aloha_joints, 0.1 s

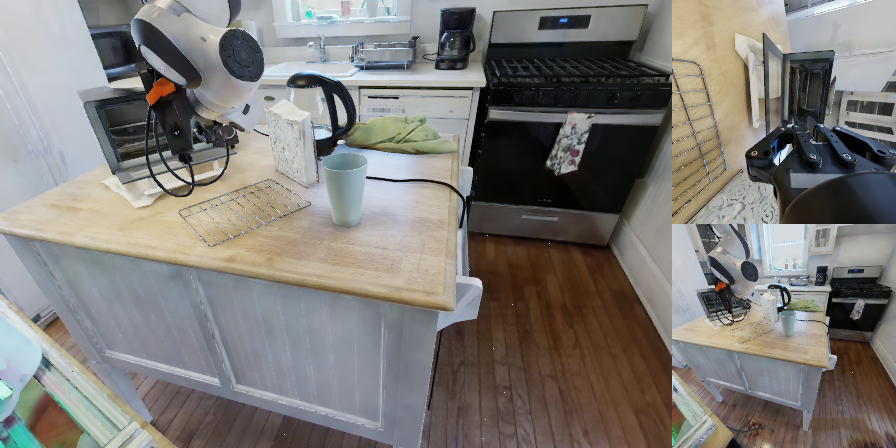R joints 5 5 -14 -141 83 116 -51, 510 126 175, 29 85 -44, 14 42 90, 22. Camera 25 -564 383, 70 47 -53, 53 -85 -5
[0.089, 0.087, -0.237, -2.454, 1.453, 2.026, -0.889, 0.25]

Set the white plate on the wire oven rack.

[0.149, 0.049, -0.181, -2.454, 1.521, 2.121, -0.818, 0.25]
